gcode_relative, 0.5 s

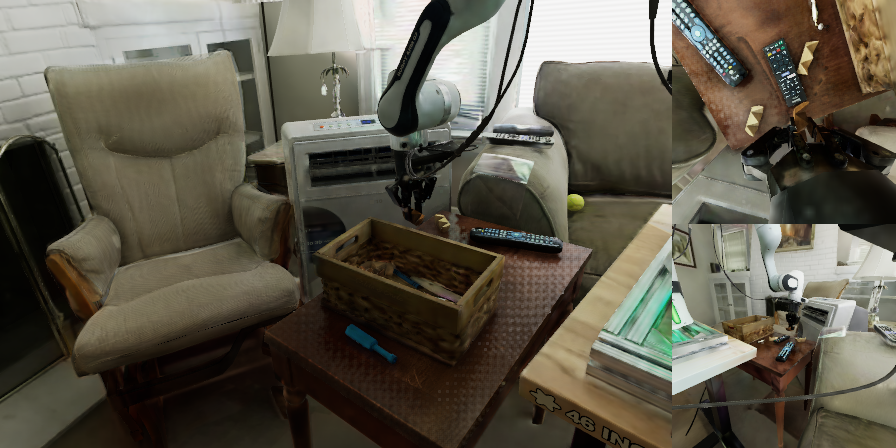R 582 -92 70, -12 3 -99, 30 95 -1, 23. Camera -13 674 531, 68 -58 -44, -67 -74 -7

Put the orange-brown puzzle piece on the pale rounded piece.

G91 G1 X-7.2 Y-47.6 Z-7.0 A0.0 B0.0 C0.0 S0.1
